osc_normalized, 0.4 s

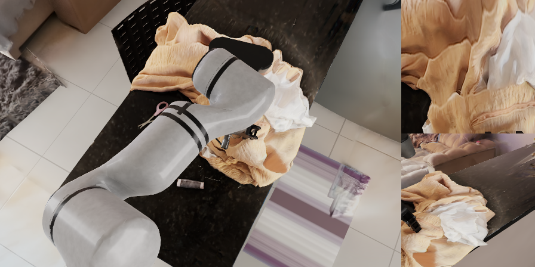R 233 -323 216, 76 21 -61, 27 -96 0, 62. L 410 -77 66, 22 -16 -96, -48 -88 3, 31. Camera 125 47 738, 40 -7 -91, -17 -98 0

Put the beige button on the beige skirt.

[0.000, 0.000, 0.000, 0.000, 0.000, 0.000, -1.00, 0.021, 0.051, 0.122, -0.026, -0.024, -0.069, 0.01]
